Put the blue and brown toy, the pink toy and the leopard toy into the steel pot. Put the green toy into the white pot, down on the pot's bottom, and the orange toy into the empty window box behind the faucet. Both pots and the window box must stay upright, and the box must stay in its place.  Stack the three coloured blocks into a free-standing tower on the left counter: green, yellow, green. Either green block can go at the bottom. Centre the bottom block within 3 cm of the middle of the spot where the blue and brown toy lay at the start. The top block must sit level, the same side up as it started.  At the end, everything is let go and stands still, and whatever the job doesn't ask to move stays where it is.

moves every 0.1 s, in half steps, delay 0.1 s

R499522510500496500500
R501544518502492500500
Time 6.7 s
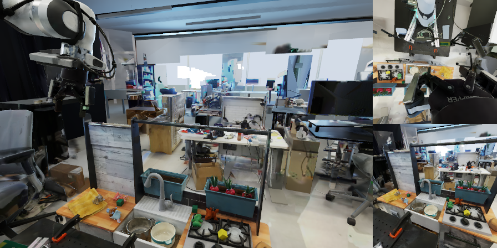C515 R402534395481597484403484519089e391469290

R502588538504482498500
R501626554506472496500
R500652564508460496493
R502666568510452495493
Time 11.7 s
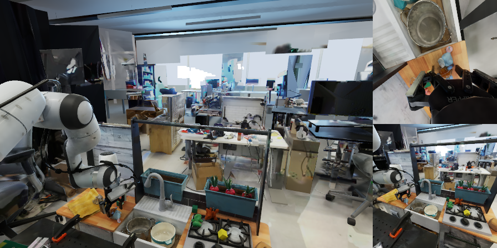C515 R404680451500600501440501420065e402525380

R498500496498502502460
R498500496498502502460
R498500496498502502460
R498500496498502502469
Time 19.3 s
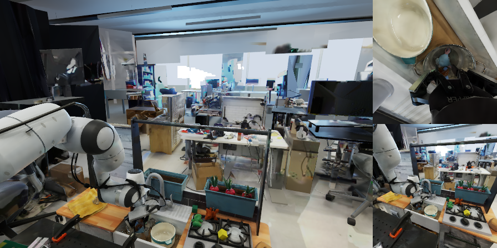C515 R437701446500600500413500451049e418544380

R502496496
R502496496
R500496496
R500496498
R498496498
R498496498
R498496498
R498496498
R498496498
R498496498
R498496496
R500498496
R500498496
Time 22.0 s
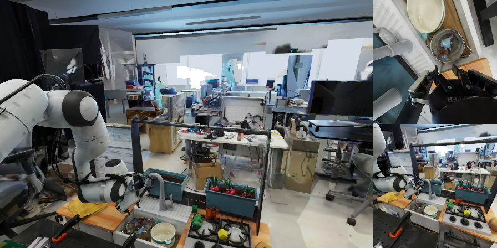C515 R427674453511595529428528436056e406523378

R376420575502494494528
R387434586500500496519
R397446594498502498510
R421462590
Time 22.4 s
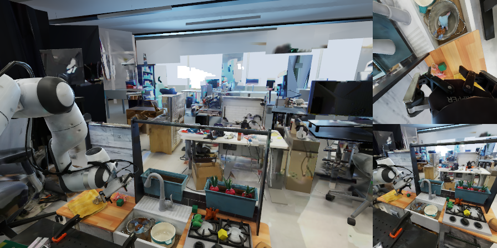C515 R406661463512594533432532434089e390515376

R441476581
R466492562
R481502551
R494512536
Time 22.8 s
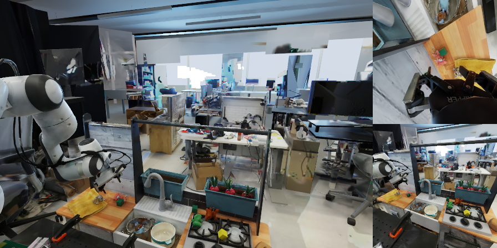C515 R396654473512593534432532434089e383514375

R499518526
R499520520
R499520516
R497520516
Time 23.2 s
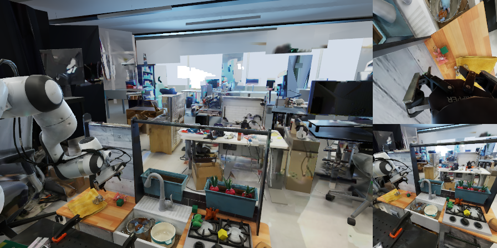C515 R396654475512594533432532434089e382515375

R497516518
R497510516
R499504512
R502498506
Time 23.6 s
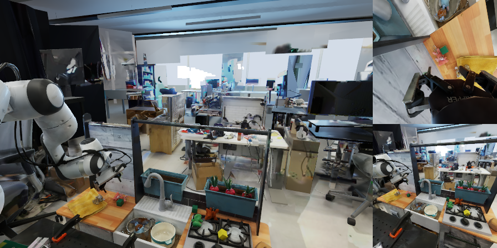C515 R395657476512594532431531435089e382518376

R502496502
R502494498
R500496496
R500496494
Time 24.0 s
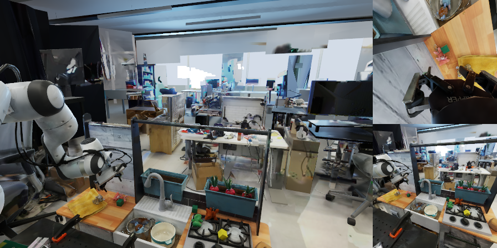C515 R395657477513594532431532435089e382518377

R500496494
R500496494
R500496494
R500496494
R500496494
R500496494
R500496494
R500496496
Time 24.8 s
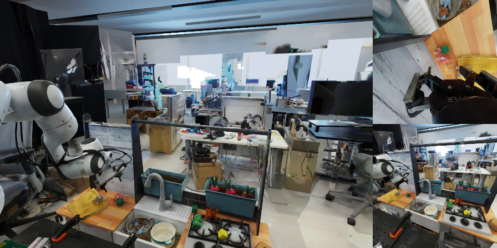C515 R396657477513594532432532434089e382518377

R498496496
hold
hold
hold
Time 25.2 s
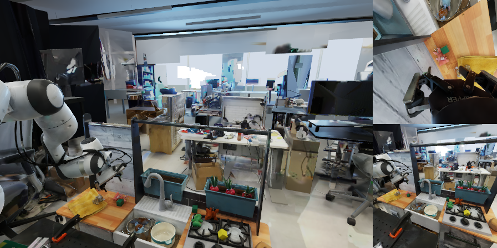C515 R396656477513594532431531434089e382518376

hold
hold
hold
R500522508496478494489
R499544516495458486489
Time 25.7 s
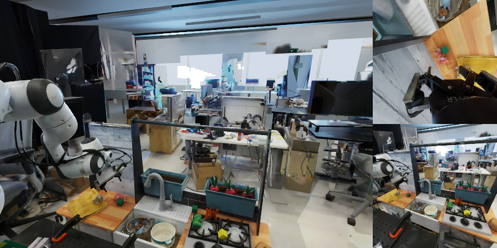C515 R396656476512594532432532434088e382518376

R502566528491438479491
R508584540491424475500
R513598551493440480500
R517606555497458486500
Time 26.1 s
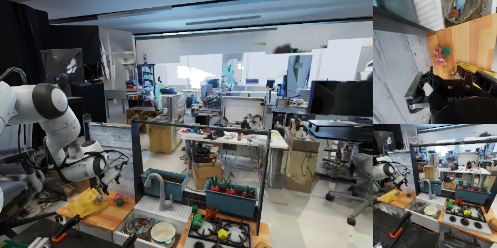C515 R395662477512594531458533415078e384522378

R513596553498478492500
R507586548500488496500
R504568538502494500500
R502554530
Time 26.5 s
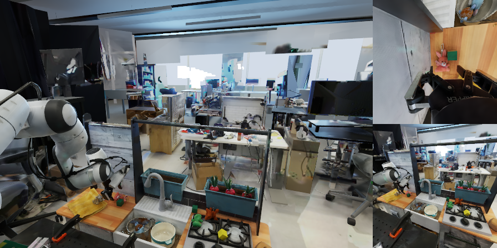C515 R397674481513594531471533410078e387533382

R503538522
R503528520
R501520518
R501518516
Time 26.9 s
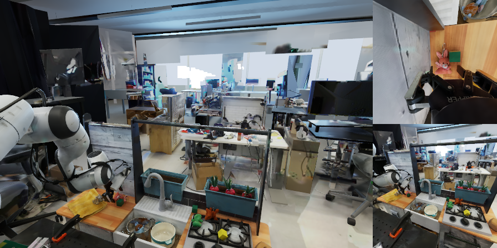C515 R397677482513594531471533410078e388537383

R501518514
R501518512
R503518510502500500460
R502514508500500500460
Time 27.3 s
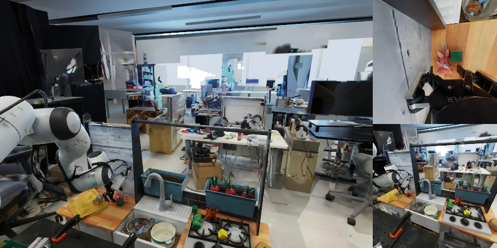C515 R398678483512594531472534410075e388539383

R500508506500500500460
R498502504500502500460
R498498502500502500460
R498496498500502500460
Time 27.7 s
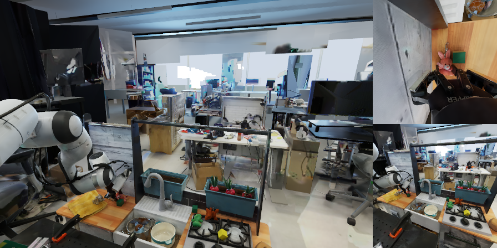C515 R398679485512594532472534410040e389541383

R498498496500502500460
R498498496500502500460
R498498496500502500460
R500498496
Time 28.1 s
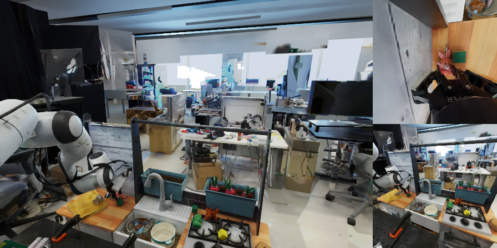C515 R398679485512594532471534410040e389541383

R500498496
R500498496
R500498496
R500498496
R500498496
R500498496
R502498496
R502498496
R504496498
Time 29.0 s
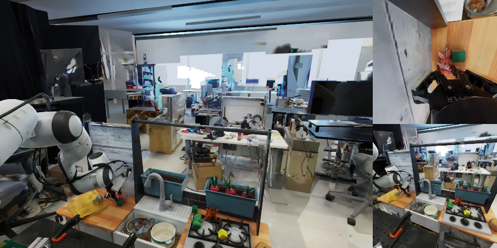C515 R397679484512594532471534410040e389541383

R502496498
R502496498
R502496498
hold
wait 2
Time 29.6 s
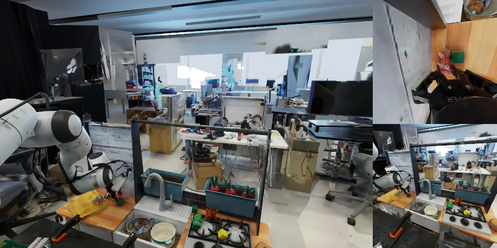C515 R398679484512594531471534410040e389540383

hold
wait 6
R498472502500508502490
R498446500500518504490
R491422481498536508490
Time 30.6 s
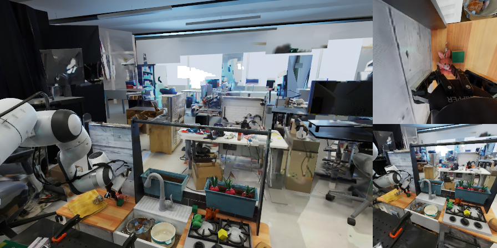C515 R398678484512594532470534411040e388539383

R486406459495548510490
R471428410491568514490
R459452370487582517490
R473484344487592519490
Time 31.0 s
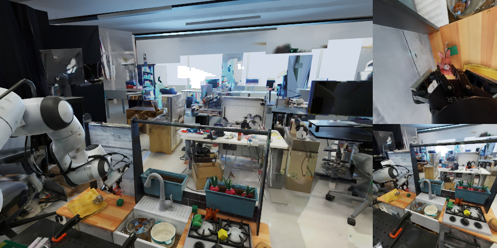C515 R395667481515594530446533422040e383529380

R491504335487598521490
R538514356489600521490
R575516382489600521490
R605516420491600522490
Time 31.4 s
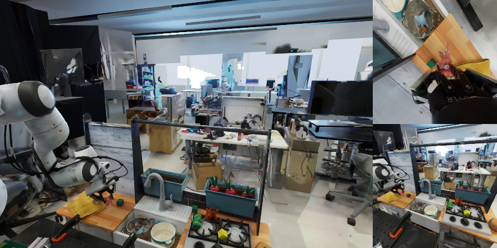C515 R395667460516597518413523457040e376519376

R617516446491600524490
R622520467493600526490
R621524481492600528490
R625532493494598528490
